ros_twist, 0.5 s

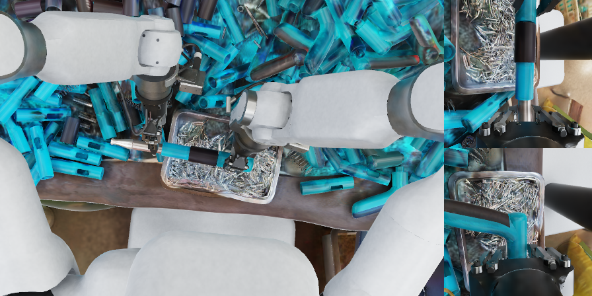R 279 -24 95, -14 26 -96, -99 6 16, 33. L 290 128 95, -47 4 -88, -88 4 47, 21. Camera 115 -30 1260, 16 1 -99, 9 -100 0

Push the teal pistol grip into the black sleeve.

right_twist: {linear: {x: -0.032, y: 0.001, z: -0.045}, angular: {x: 0.00, y: 0.00, z: 0.14}}
right_gripper: {position: 0.000}
left_twist: {linear: {x: -0.054, y: 0.000, z: -0.045}, angular: {x: 0.01, y: -0.01, z: 0.15}}
left_gripper: {position: 0.000}
